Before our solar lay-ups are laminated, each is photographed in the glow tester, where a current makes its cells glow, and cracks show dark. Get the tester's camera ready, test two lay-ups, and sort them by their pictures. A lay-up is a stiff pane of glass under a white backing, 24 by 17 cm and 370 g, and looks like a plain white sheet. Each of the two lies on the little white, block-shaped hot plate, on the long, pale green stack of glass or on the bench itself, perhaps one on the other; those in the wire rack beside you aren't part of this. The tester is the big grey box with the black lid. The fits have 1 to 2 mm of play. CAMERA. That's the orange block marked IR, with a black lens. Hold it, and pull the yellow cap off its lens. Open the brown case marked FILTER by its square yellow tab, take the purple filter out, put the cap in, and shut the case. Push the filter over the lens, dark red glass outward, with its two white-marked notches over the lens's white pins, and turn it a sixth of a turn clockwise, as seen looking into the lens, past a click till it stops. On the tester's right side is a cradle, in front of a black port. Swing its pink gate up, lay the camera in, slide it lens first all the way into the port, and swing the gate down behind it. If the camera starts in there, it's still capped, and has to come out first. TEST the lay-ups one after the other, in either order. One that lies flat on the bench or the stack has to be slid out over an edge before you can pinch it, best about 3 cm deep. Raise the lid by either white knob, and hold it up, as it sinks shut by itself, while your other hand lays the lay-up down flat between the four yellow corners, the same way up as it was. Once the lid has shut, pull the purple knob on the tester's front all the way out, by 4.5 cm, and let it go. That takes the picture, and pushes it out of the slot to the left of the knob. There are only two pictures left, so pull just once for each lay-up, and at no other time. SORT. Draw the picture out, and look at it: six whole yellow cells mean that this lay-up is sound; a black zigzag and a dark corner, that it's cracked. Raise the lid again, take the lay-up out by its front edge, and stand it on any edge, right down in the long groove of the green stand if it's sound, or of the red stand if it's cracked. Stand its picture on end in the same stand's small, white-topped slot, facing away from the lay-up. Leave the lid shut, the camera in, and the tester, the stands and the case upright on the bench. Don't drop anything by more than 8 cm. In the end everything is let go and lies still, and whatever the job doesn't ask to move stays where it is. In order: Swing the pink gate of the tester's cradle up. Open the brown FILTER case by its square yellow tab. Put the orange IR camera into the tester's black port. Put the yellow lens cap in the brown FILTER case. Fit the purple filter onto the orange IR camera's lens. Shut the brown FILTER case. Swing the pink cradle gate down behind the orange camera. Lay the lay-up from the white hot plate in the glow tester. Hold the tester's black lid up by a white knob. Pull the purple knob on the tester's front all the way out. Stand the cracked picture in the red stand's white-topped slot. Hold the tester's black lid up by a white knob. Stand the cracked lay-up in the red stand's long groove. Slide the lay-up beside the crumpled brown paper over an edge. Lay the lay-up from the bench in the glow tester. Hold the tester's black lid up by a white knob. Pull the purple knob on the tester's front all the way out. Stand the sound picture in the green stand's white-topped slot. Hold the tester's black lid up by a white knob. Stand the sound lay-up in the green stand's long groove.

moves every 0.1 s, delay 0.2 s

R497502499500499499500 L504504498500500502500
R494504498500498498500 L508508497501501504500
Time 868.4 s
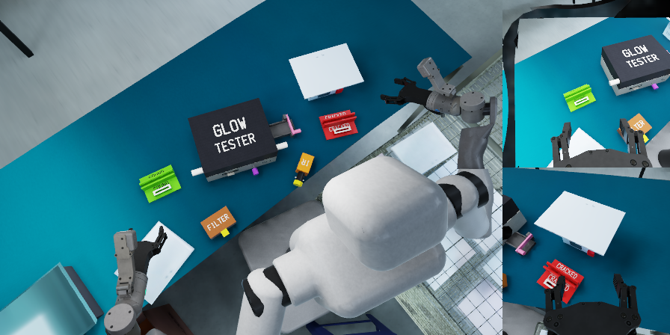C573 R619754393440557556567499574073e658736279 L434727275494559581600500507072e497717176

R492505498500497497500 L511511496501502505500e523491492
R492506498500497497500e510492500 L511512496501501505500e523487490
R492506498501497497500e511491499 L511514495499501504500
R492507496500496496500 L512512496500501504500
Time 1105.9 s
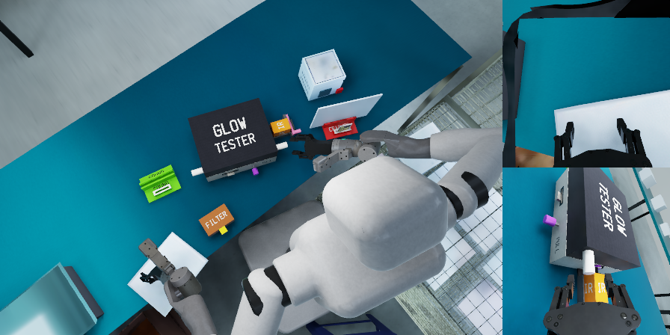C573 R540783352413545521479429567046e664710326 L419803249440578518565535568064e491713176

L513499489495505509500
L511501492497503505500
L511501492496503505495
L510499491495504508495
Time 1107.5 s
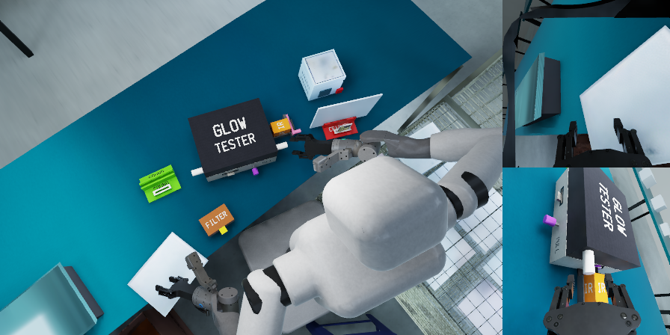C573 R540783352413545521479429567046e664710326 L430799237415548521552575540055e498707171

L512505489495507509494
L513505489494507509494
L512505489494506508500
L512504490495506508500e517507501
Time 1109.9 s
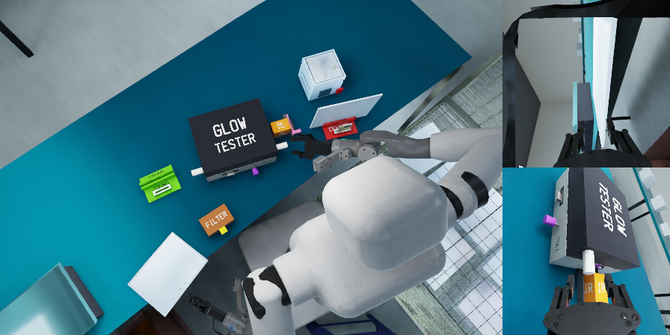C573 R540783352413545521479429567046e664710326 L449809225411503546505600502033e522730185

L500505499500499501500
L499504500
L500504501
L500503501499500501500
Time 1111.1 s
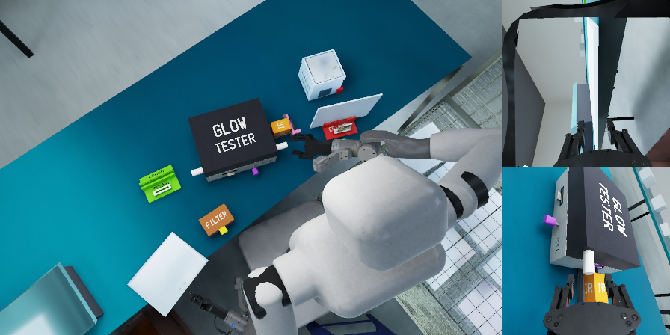C573 R540783352413545521479429567046e664710326 L450813226411500546501600501033e525735191

L500502501
Le504501503
Le504501503
hold
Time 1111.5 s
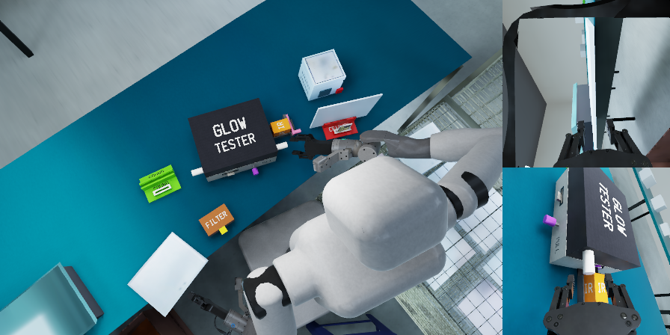C573 R540783352413545521479429567046e664710326 L450814227412500547500600501033e524736192

hold
hold
hold
hold
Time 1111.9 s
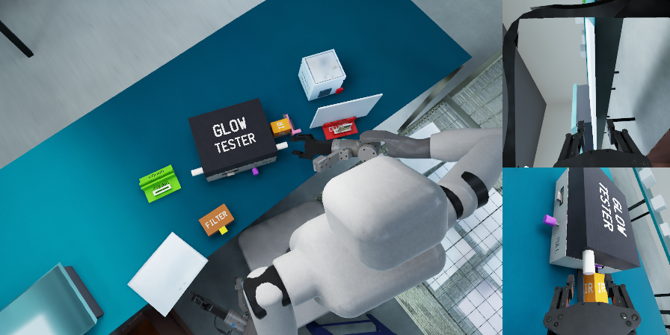C573 R540783352413545521479429567046e664710326 L450814227412500547500600501033e525736193

hold
hold
R495503501 L495500503499499500500
R490505502 L490500507
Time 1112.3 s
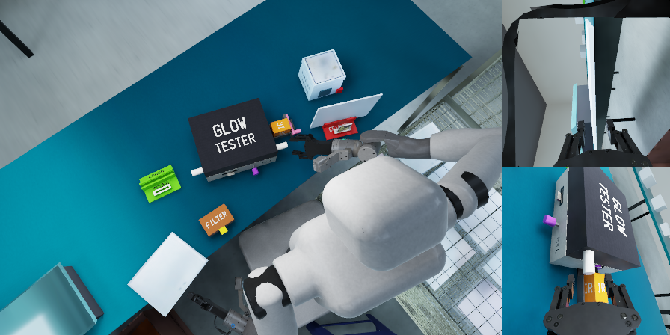C573 R540783352413545521479429567046e664710326 L450814227412500547500600501033e525736193

R488507503500499499500 L487498509
R488506504 L486498508
R489505505 L485498508
R489505504 L485498508
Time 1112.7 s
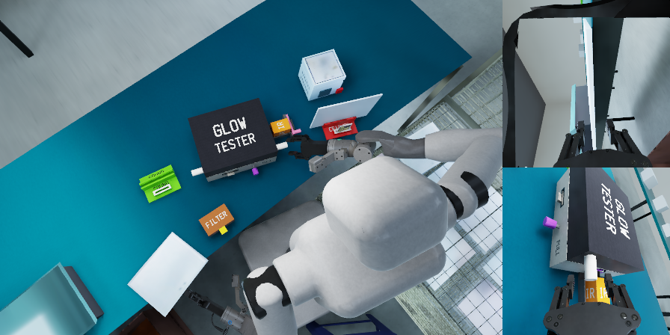C573 R537785352413545520479429567046e662712327 L447815229411501546501600500033e525737193

R490506504 L485498508
R491505503 L488498506
R493504503 L490498505
R494503503 L491499504
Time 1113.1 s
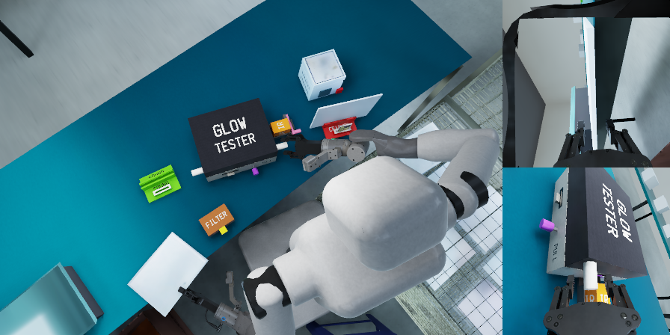C573 R532787353413545520478429567046e658716328 L442815231411501546501600499033e522738194

R497502502500500500477 L494498503500500501467e501503504
R499501501500500500477 L497499501500500501467e502502503
R500500501500500500485 L500500499500499500480
hold
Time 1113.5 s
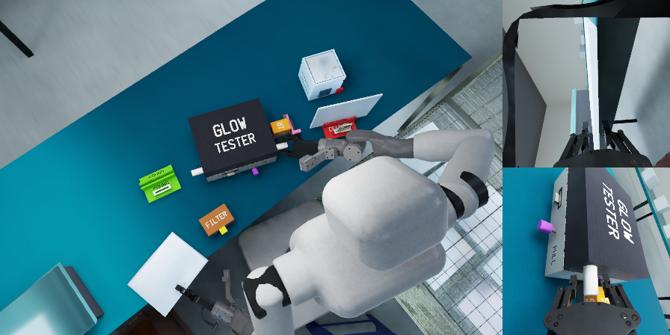C573 R530789354413545520478429567032e656718328 L439814233412500547500600499013e522739195

hold
hold
hold
hold
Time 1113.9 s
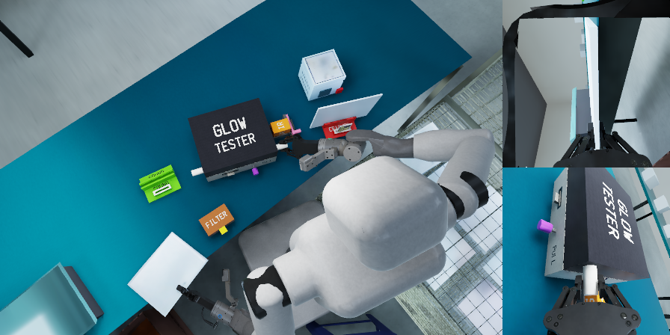C573 R530789354413545520478429567023e656718328 L439814233411500546500600500005e522739195

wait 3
R500494500
R500488501
R500485503
R500484504
R500483504
R500482505
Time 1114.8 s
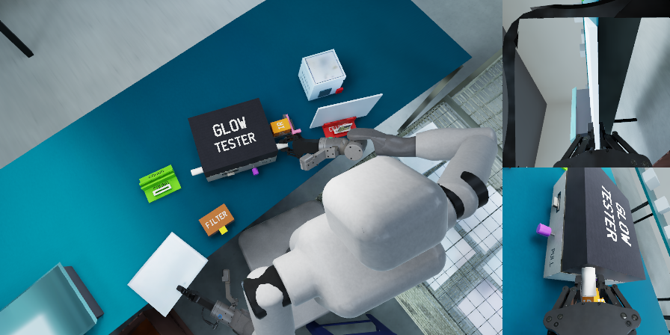C573 R530786353413546519478430568023e657716329 L439814233411500546500600499005e522739195

R500482505
R500486505
R499486507
R499485508
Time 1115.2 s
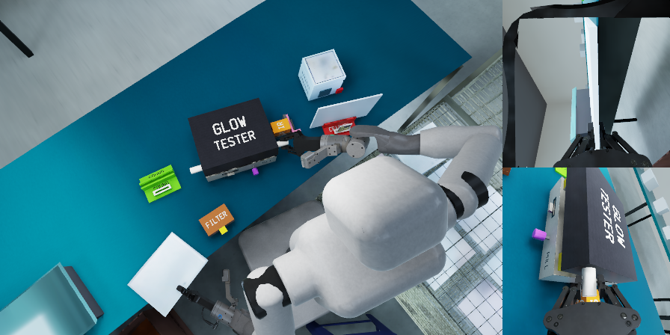C573 R530780353413546519478430568023e659714329 L439814233411500546500600499005e522739195

R499483509e504498498
R499483509e504498498
R500484508
R500484507
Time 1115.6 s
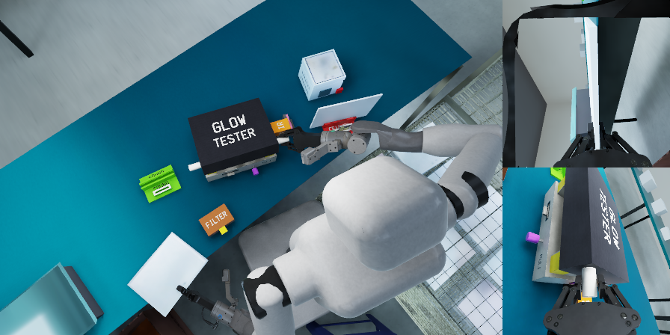C573 R529774355413545519478430568023e660712329 L439814233411500546500600499005e522739195

R500484507
R500488506
R499489507
R499487509
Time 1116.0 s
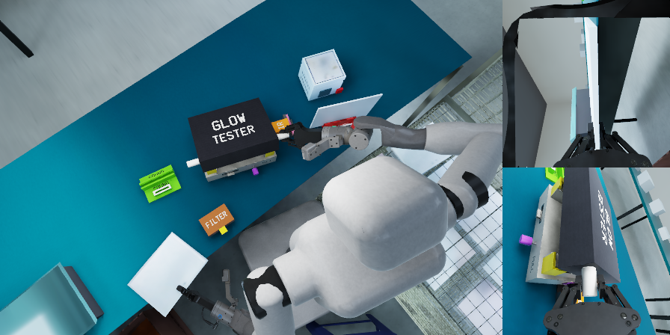C573 R529769356413545519478430568023e661711329 L439814233411500546500600499005e522739195

R498484510
R499484510
R499485510
R499485510
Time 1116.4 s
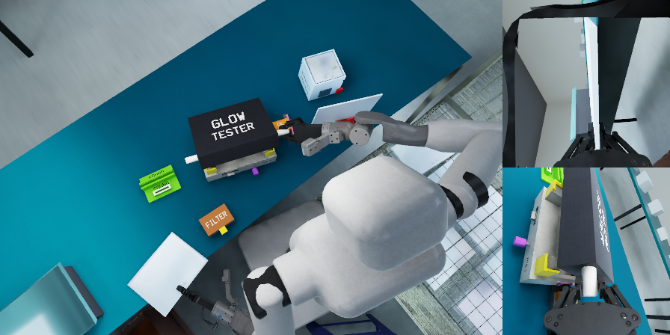C573 R528764359413545519478430568023e661709330 L439814233411500546500600499005e522739195

R499486510
R499489508
R499490508
R499491508
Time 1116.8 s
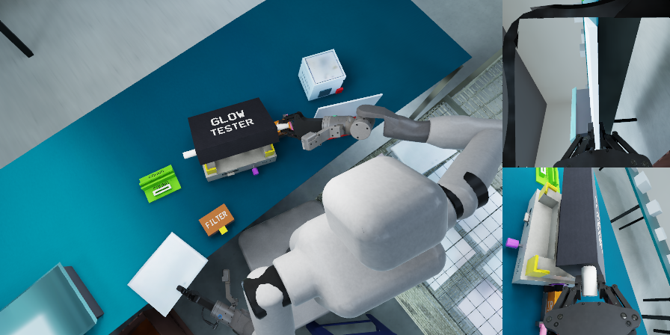C573 R527759361413545519478430568023e661708331 L439814233411500546500600499005e522739195

R499491509
R499492508
R499493508
R499493507
